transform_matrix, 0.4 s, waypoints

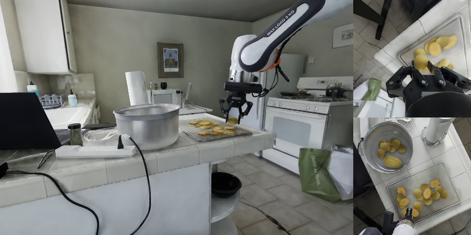R 574 -44 55, 13 -1 -99, 87 48 11, 47. Camera 219 692 243, 67 -71 -21, -73 -68 -3
matrix: -0.477 0.869 0.133 0.574 0.876 0.482 -0.007 -0.044 -0.070 0.113 -0.991 0.055; gripper: 0.047

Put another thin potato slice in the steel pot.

matrix: -0.484 0.865 0.133 0.573 0.873 0.488 -0.003 -0.043 -0.068 0.115 -0.991 0.058; gripper: 0.037
